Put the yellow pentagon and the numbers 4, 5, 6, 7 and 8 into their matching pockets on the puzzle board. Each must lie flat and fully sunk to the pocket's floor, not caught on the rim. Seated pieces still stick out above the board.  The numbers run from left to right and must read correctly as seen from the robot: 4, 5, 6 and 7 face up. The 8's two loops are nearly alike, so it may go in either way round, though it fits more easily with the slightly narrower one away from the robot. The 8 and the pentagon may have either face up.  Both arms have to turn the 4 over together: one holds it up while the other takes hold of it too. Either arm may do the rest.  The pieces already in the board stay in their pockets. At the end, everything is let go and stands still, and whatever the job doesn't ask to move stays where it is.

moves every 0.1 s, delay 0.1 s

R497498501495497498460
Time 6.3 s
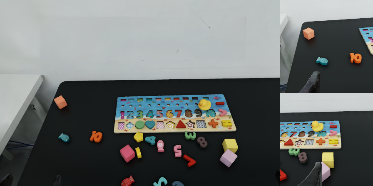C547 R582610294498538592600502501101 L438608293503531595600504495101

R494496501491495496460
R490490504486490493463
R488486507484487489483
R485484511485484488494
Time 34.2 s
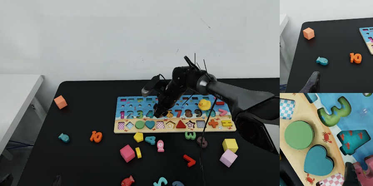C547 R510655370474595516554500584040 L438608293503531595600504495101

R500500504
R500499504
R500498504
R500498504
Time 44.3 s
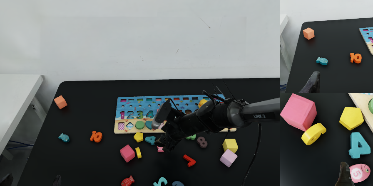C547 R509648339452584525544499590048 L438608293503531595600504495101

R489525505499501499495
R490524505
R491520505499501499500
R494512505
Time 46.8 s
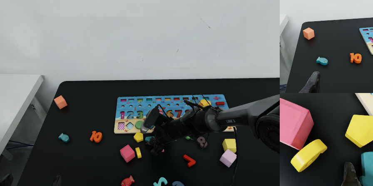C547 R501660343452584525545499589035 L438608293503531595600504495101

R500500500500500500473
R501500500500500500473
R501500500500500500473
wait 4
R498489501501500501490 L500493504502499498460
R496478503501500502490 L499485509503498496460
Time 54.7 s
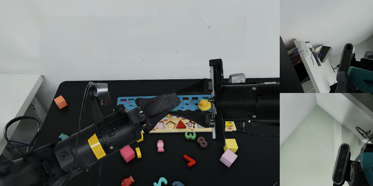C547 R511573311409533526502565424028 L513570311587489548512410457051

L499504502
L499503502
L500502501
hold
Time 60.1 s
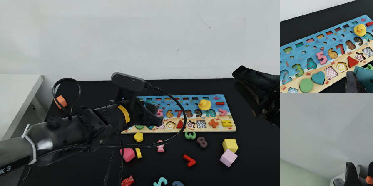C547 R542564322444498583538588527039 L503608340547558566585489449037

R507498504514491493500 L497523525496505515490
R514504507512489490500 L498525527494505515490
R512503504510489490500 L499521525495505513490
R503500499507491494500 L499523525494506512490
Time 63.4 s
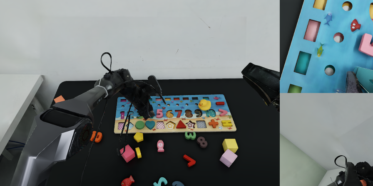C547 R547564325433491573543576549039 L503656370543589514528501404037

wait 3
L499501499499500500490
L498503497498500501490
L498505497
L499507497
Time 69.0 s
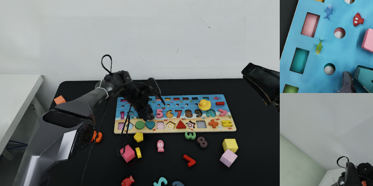C547 R547564325433491573543576549039 L502658370542590511529498404045

L505465503499496503500
L505466502499490506500
L506471496498484509500
L510471491499482510500
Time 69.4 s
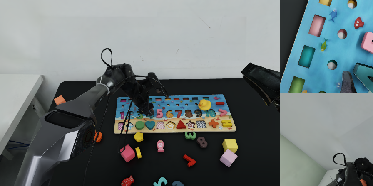C547 R547564325433491573543576549039 L502653370537592511535497406045

L513468488502481510500
L513468486504480510500
L514470483507479508500
L516471482510479506500
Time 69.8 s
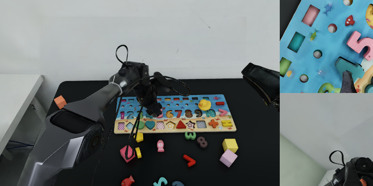C547 R547564325433491573543576549039 L505649365521597515553502415045

L519475477513479503500
L521478472515479501500
L521484468515482499500
L521488467515485497500
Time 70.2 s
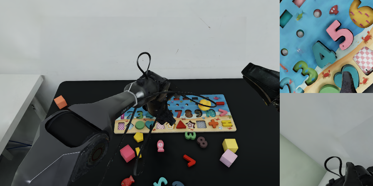C547 R547564325433491573543576549039 L510647355508596528570515430045

L520490469514487496500
L521490469513490492500
L522489468512492489500
L523489467511493487500
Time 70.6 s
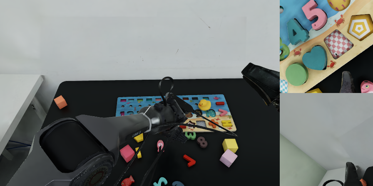C547 R547564325433491573543576549039 L514649343503592540579522443045

L519486479508495489500
L520487478507497488500
L520488474506498487500
L519489472505498486500
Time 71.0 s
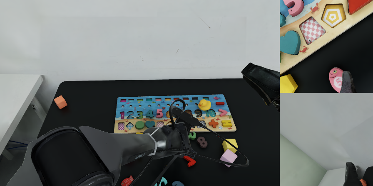C547 R547564325433491573543576549039 L519650333509588547584519448045

L519489475504499487500
L518488480503500488500
L515487484502500489500
L514487486502500490500
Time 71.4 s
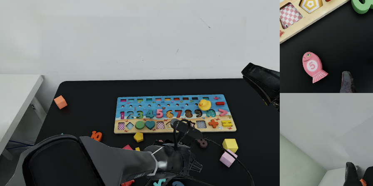C547 R547564325433491573543576549039 L523652324517586549586511450045

L513487488501500492500
L512486490501500493500
L510486492501501493500
L509487493502501493500
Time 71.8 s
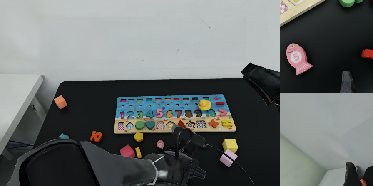C547 R547564325433491573543576549039 L525652320522585548587506450045

L509487494502501494500
L510487494502500494500
L509486495502500495500
L508485498502500495500
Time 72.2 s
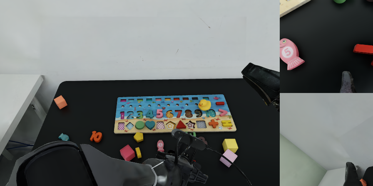C547 R547564325433491573543576549039 L527653317525584548587503450045

L506485500502501496500
L506485501502501496500
L505486502502500497500
L505486502502500497500
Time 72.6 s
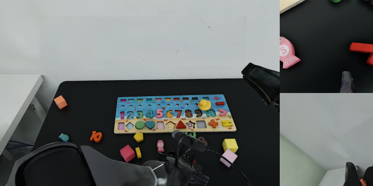C547 R547564325433491573543576549039 L527652317526584548586502450045

L504488502
L504492501
L502496501
hold
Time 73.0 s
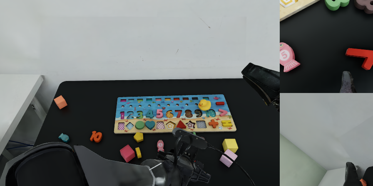C547 R547564325433491573543576549039 L528649317528582549586500450045

hold
hold
L504509505500500500510
L506518509499500501510
L506524511499499501505
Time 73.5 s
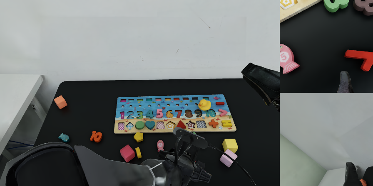C547 R547564325433491573543576549039 L529649318529582550586500449051

L503526510
L501523510499499502500
L499515508
L499511508
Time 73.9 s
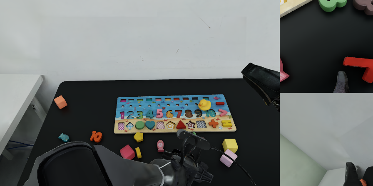C547 R547564325433491573543576549039 L532656320528583549586501449054

L500510508
L500511510
L500511510500499500500
L498510507
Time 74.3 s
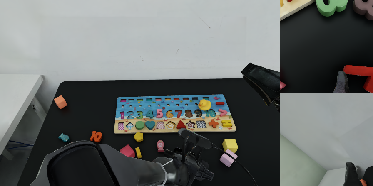C547 R547564325433491573543576549039 L533657321529582549586501448054

L499509507
L500508509
L499507508
L497507505
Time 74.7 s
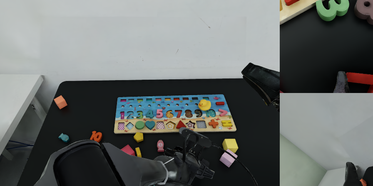C547 R547564325433491573543576549039 L534658323530582550586500448054

L495507503
L496507502
L496507502
L496507503
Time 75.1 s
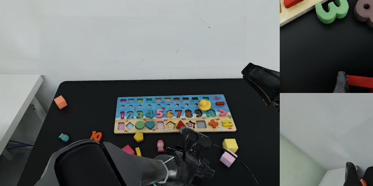C547 R547564325433491573543576549039 L534658324530582549586500448054

L496505502
L497503502
hold
hold
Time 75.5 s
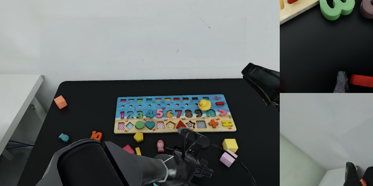C547 R547564325433491573543576549039 L533660324528582549586501449054

hold
hold
L500500500501500499460
L500500500501500499460
L500500499500500500460
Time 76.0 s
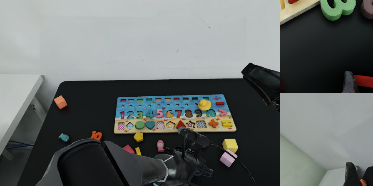C547 R547564325433491573543576549039 L534659325529582550586500450041

L499502498500500501461
L498502498500501501461
hold
hold
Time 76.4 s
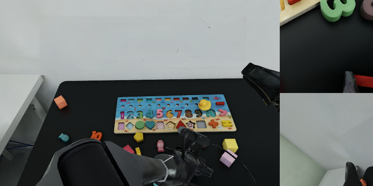C547 R547564325433491573543576549039 L533659325529582550586500449040

hold
hold
R499500498 L501489501
R497499496500499501500 L503478503501500500490
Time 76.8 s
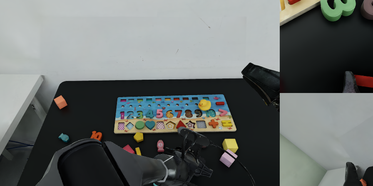C547 R547564325433491573543576549039 L533660324529582550586501449040

R496500494500498501500 L503470504
R495500493500497500500 L503463507503500500490
R495500492500497500500 L502466506500493498490
R493499490500496501500 L501472503496487496490
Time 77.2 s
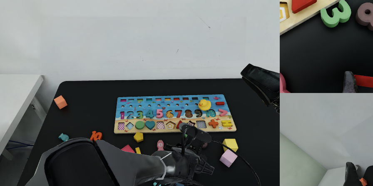C547 R547565325432491573543576549039 L533653325528582549586502448040

R492499489500496501500 L500473501493481494490
R492499489500495501500 L499471500492478494490
R492500489500495501500 L499468499491478493490
R492500489500495501500 L499467498491479493490
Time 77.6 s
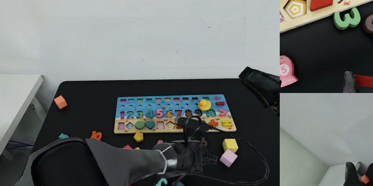C547 R545565323430491571542576550039 L532647325522585548594494468040

R492499488500495501500 L499466497490480492490
R492499487501495501500 L499466497490480491490
R492499487500495501500 L498466496489480491490
R491500487500495501500 L497465496488480490490
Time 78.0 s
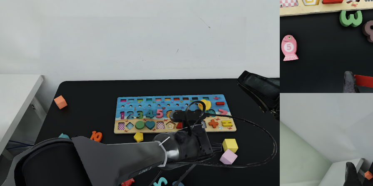C547 R543565320427491568540576552039 L532638323518588543598485490040

R491500487500495501500 L495464497487480489490
R492500487500495501500 L495464497487481489490
R492500487500495501500 L495463496487482488490
R492500487500495501500 L496463495487482487490
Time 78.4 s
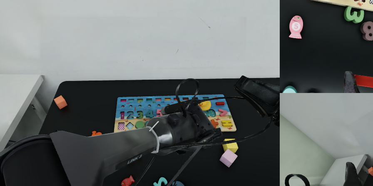C547 R541565318425491566538576554039 L530629322518592535596476514040

R492500487500495501500 L495462495487483486490
R492500487500495501500 L495462495486483485490
R491501488499495501500 L495461494486485484490
R490501489499495500500 L496461494487485484490
